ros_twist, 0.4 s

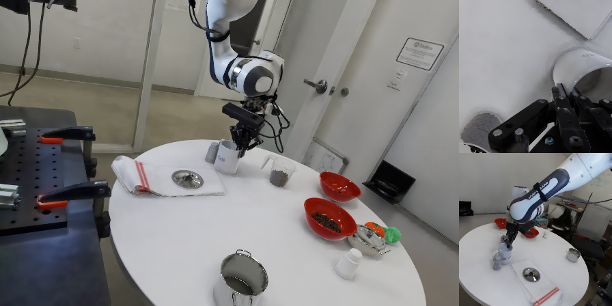R 681 144 82, 0 0 -100, -41 91 0, 7. Camera 123 -516 476, 56 72 -42, 83 -48 28

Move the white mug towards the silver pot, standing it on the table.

twist: {linear: {x: 0.000, y: -0.020, z: 0.115}, angular: {x: 0.00, y: 0.00, z: 0.00}}
gripper: {position: 0.000}
